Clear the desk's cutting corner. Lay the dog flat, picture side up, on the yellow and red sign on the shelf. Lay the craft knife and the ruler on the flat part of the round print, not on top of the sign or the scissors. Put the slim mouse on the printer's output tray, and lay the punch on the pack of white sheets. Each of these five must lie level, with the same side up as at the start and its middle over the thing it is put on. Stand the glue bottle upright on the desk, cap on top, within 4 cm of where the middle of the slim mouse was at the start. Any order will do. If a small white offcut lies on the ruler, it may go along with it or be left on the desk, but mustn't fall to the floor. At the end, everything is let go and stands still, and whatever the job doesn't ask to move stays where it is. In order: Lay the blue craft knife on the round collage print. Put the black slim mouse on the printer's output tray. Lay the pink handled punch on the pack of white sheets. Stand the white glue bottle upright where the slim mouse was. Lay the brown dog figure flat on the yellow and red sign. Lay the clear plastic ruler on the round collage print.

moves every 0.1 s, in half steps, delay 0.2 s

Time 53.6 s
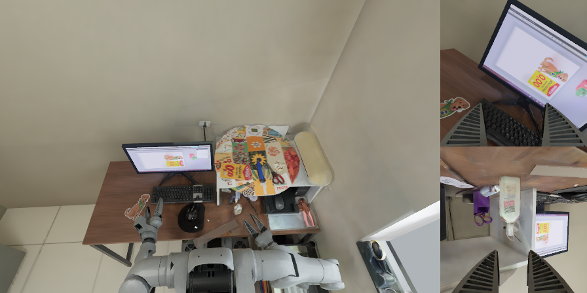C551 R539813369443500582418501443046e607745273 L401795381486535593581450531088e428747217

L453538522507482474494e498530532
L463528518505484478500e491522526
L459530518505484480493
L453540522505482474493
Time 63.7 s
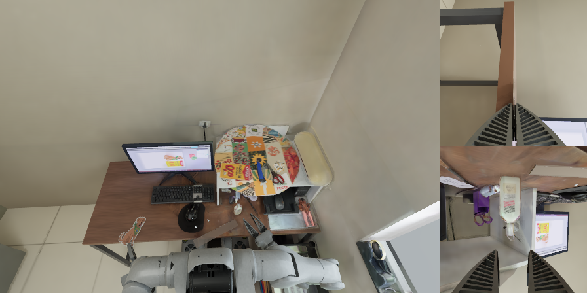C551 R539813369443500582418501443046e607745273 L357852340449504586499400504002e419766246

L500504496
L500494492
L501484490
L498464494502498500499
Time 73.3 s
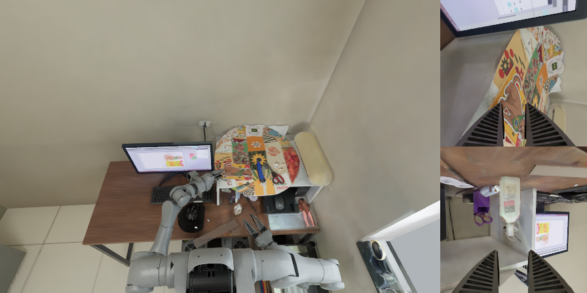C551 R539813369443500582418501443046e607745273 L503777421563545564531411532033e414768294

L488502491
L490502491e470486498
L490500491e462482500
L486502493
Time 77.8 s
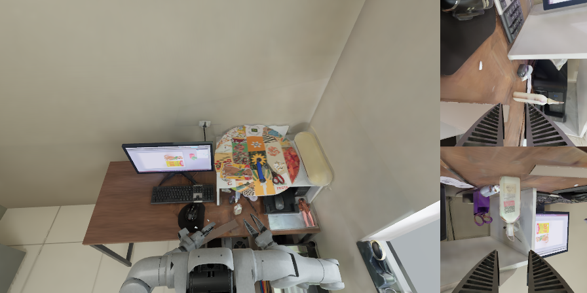C551 R539813369443500582418501443046e607745273 L489833361564542565529409530033e393750244

L499516488
L499516490
L499514490
L498514492
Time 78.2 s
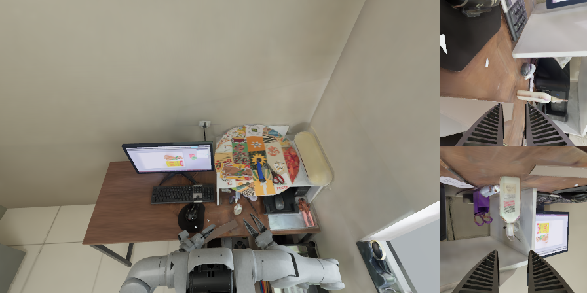C551 R539813369443500582418501443046e607745273 L489836358564542565529409530033e393751243

L499514490
L498512492
L498508496
L498506498
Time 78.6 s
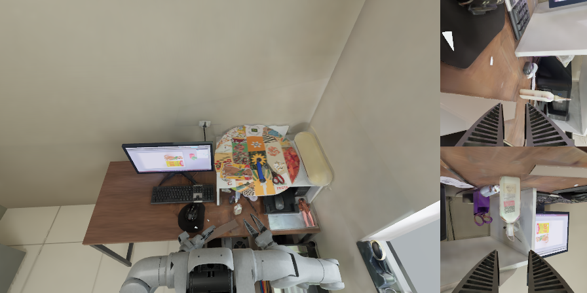C551 R539813369443500582418501443046e607745273 L489837357564542565529409530033e394751243

L498504498
L498504498
hold
hold
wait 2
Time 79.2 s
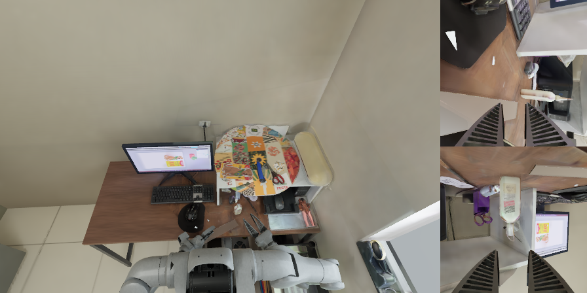C551 R539813369443500582418501443046e607745273 L489838357563542565529409530033e394751243

L500518498
L500536500
L498538504
L498530508
L498526506
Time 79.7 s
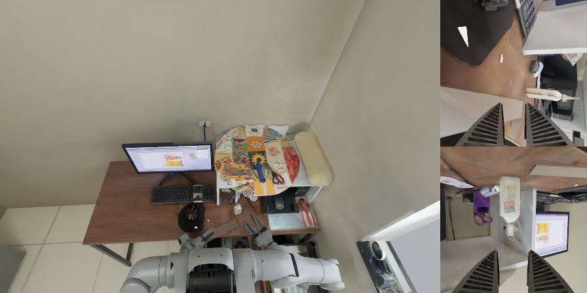C551 R539813369443500582418501443046e607745273 L489844356563543564529410531033e395752244

L500524506
L498514506
L494510504
L470510498
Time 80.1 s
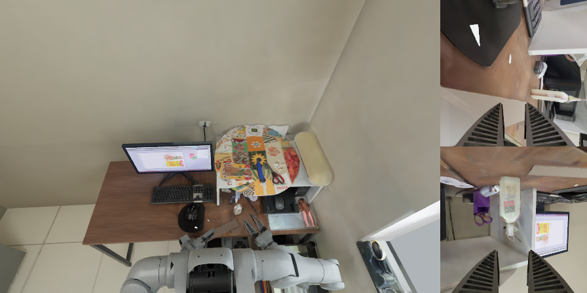C551 R539813369443500582418501443046e607745273 L489847357564541565528409530033e396754246

L448508495
L440510495
L448510495
L466510496
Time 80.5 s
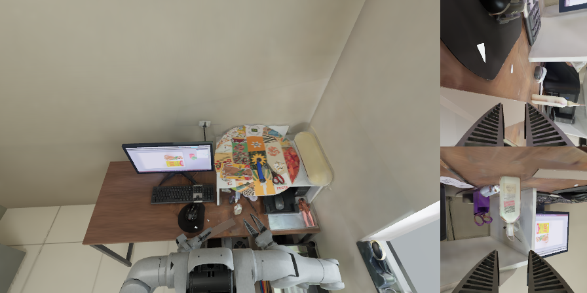C551 R539813369443500582418501443046e607745273 L483847358563541566529409529032e394753247

L484510495
L489490481500496500500
L484472469502492498500
L479476449506486494500
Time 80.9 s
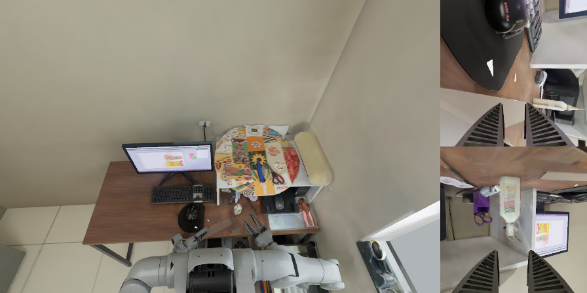C551 R539813369443500582418501443046e607745273 L477847357563541566529409530033e392750245

L475490435510480495500e532480430
L472504428508478494500e542486430
L470506430508476494500
L464506432510476495500
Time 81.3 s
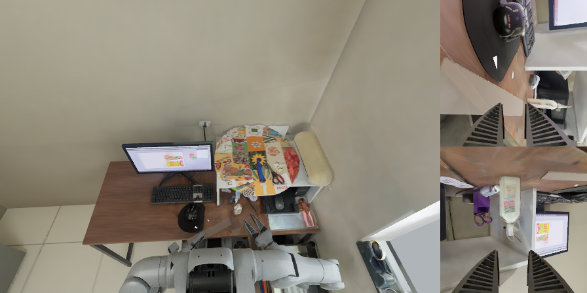C551 R539813369443500582418501443046e607745273 L473843348557535574523406526033e394747236

L469506436508478494500
L459516446510476493500
L452520453512474493500
L463520472508480494500
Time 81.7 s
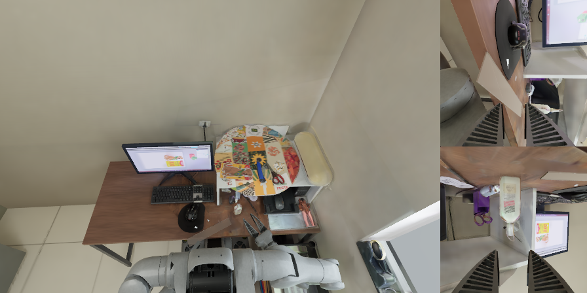C551 R539813369443500582418501443046e607745273 L467843336546526585515404522033e403746227

L466520494506482496500
L464520506508484496500
L466520508508486496500
L471516511506488496500
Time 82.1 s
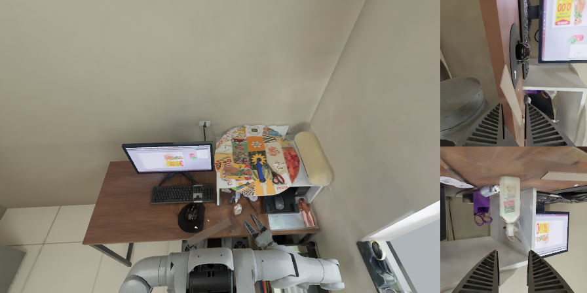C551 R539813369443500582418501443046e607745273 L458848330534519592508402517033e410750227

L479512511504490496500
L483510513504492498500
L485508511504494498500
L485506511
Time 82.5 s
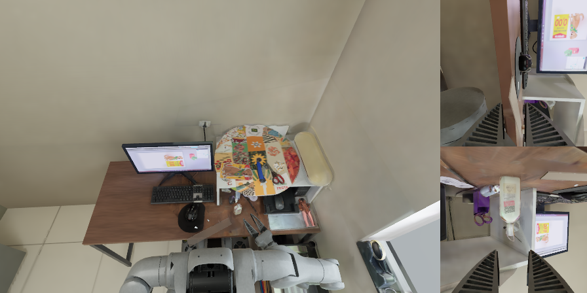C551 R539813369443500582418501443046e607745273 L454850331528515595506401514033e413755231

L487506511502496498500
L489506509
L489506509502494498500
L489504509502494498500
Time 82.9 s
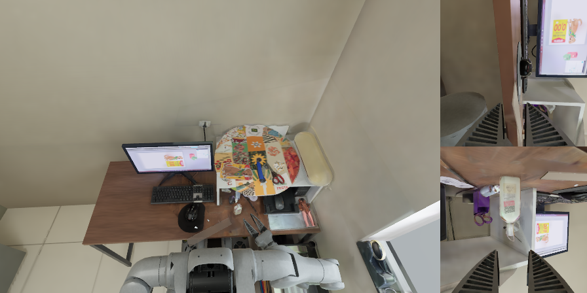C551 R539813369443500582418501443046e607745273 L452852332526513596505401512033e415757233

L494502508
L494500508
L494498506
L494498506
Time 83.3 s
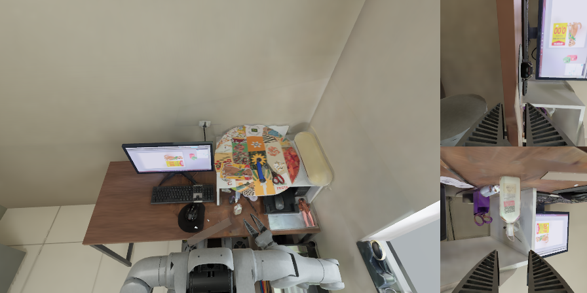C551 R539813369443500582418501443046e607745273 L452852332525513596504401512033e416758234

L494500506
L494500504
L496498504
hold
hold
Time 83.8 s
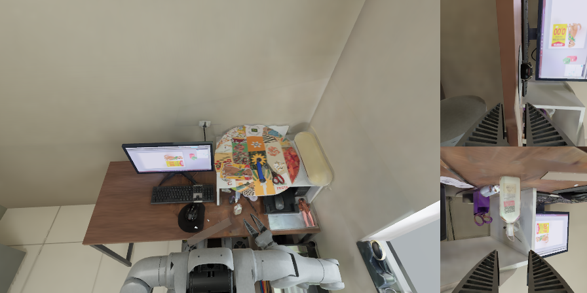C551 R539813369443500582418501443046e607745273 L451852333524512596504401512033e416758235

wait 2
L505500518504500498500
L508500534508500498500
L512500547510500497500
L514498547510502497500
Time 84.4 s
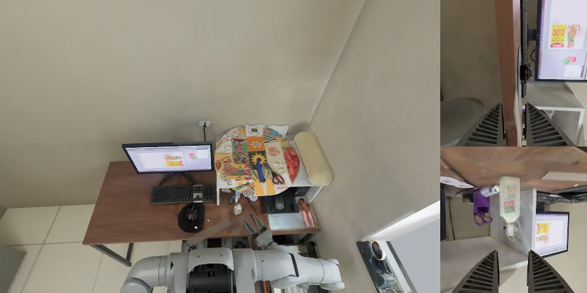C551 R539813369443500582418501443046e607745273 L451852336524510597504400509033e416760237

L510498531506502498467
L507498512502500500467
L508500500500500500486
L506500498
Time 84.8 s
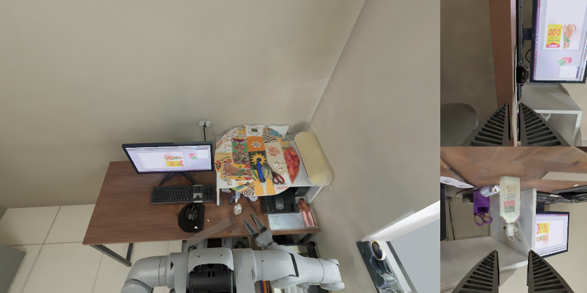C551 R539813369443500582418501443046e607745273 L452852342524505597502400505002e418764243

L504500498
L504500498
L504492494
L502484492
L500464496502502500499
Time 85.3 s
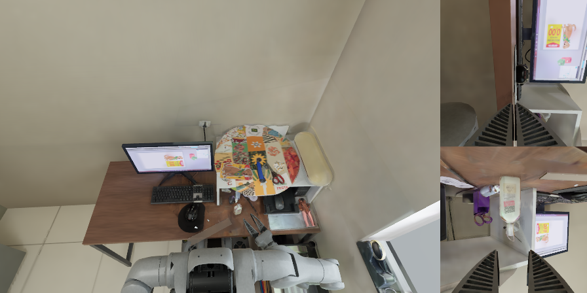C551 R539813369443500582418501443046e607745273 L452852342524505597502400505002e418763242

L500448502
L499446510506500498499
L501454514510500499499
L499474512506500498499
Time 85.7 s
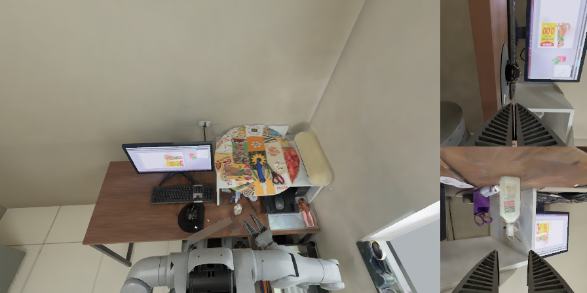C551 R539813369443500582418501443046e607745273 L453844343524504597502400503002e416760237

L498490506
hold
hold
hold
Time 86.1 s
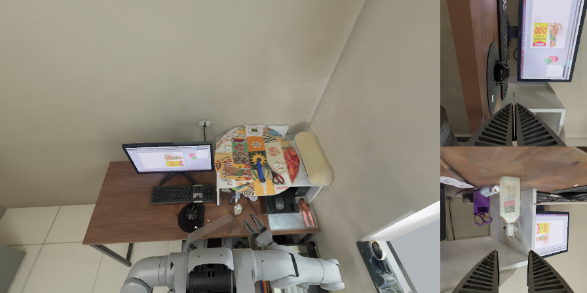C551 R539813369443500582418501443046e607745273 L454839345525500597501400500002e416759236

hold
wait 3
L500464500
L500428500
L500398494
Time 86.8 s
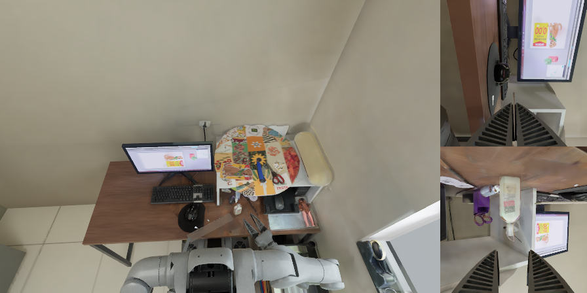C551 R539813369443500582418501443046e607745273 L453838345525500597501400500002e415757234

L500384492
L500378494
L502378494
L510382501500502502499e491422445
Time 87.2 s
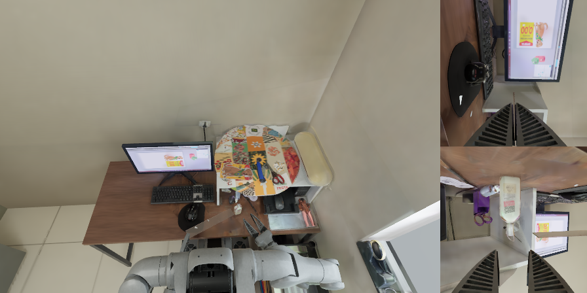C551 R539813369443500582418501443046e607745273 L454818346525500597500400500002e411745222

L518384509500504502499e492428454
L539394526500510500499
L556402541500514498499
L560430547500514500499
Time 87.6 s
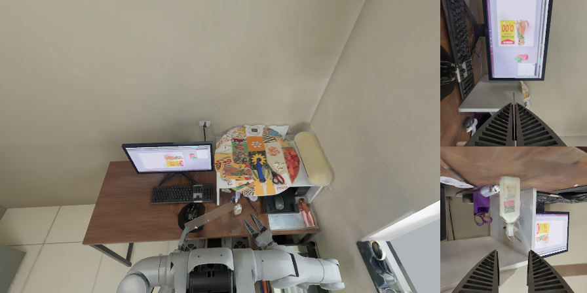C551 R539813369443500582418501443046e607745273 L456795348527500596501400500002e408732213

L558456547502514500499
L556468547502514500499
L538474536502510500499
L540482536502510500499
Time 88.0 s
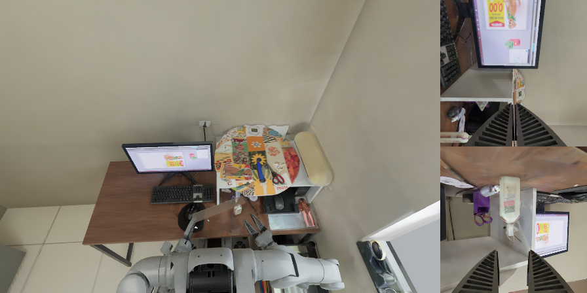C551 R539813369443500582418501443046e607745273 L467784356536501593501400501002e405731214

L552490545502512498499
L557488553504514498499
L538490540504510500499
L538494540502510500499
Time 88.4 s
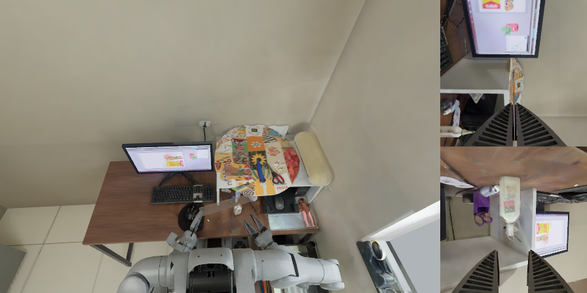C551 R539813369443500582418501443046e607745273 L476781364543501590501400500002e404738219

L550498547500512500499e510548541
L557494555502514500499e511554551
L540492542502508498499
L538492542502508498499
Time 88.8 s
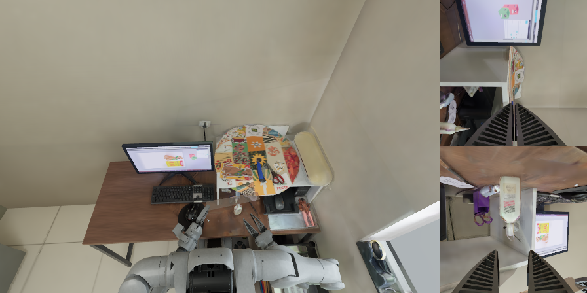C551 R539813369443500582418501443046e607745273 L486781372550501586502400500002e404746227

L548496547500512500499
L555494555502514500499
L538492540502510498499
L538492542502510498499
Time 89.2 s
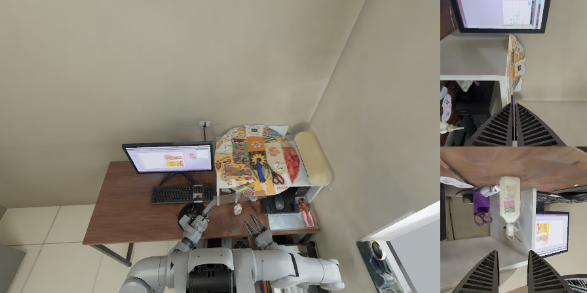C551 R539813369443500582418501443046e607745273 L495781380557501582501400500002e406754236

L550496547502512500499
L553494553502512500499
L536492540502508500499
L530492536502506500499
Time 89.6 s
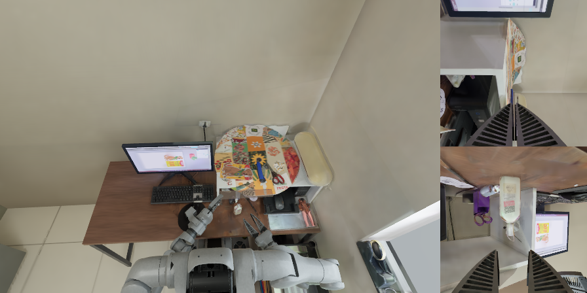C551 R539813369443500582418501443046e607745273 L504781388563501578501400500002e407761247

L532498532500508498499
L528498530500508498499
L523498525
L517496517502504500499
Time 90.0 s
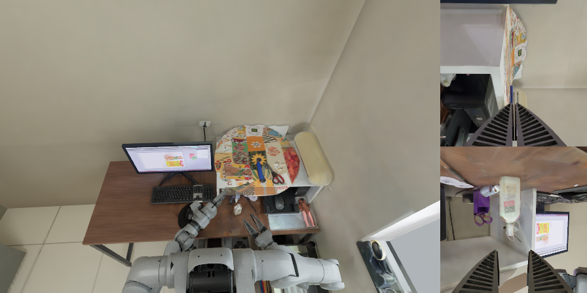C551 R539813369443500582418501443046e607745273 L510781394567501574501400500002e408765256

L511504511
L508510508
L508510506
L506506504
